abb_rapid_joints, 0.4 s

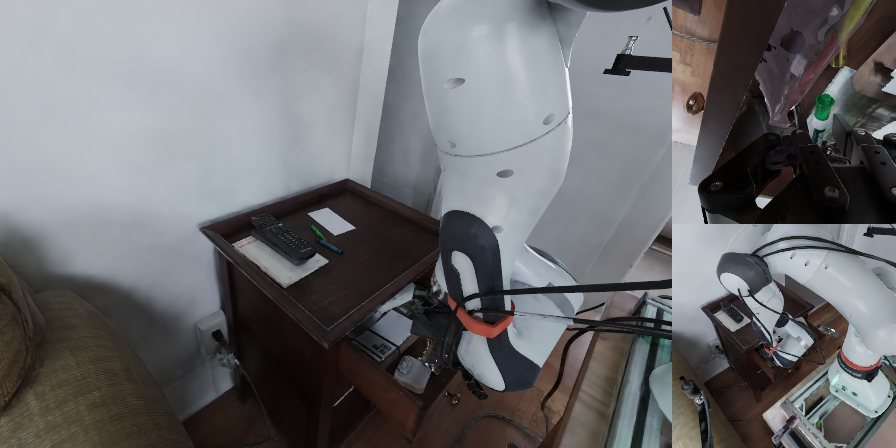R joints 38 60 -16 -148 31 208 64, 349 -70 187, 18 -43 -88, 90 44 -3, 28. Camera 185 462 691, 58 -62 -52, -69 -72 8
MoveAbsJ [37.6,60.3,-16.3,-148.4,31.3,208.2,63.8], vmax, fine, tool0;
g_MoveTo 28.3;

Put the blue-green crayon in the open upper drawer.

MoveAbsJ [36.6,54.2,-17.0,-153.3,29.8,207.8,62.6], vmax, fine, tool0;
g_MoveTo 27.5;
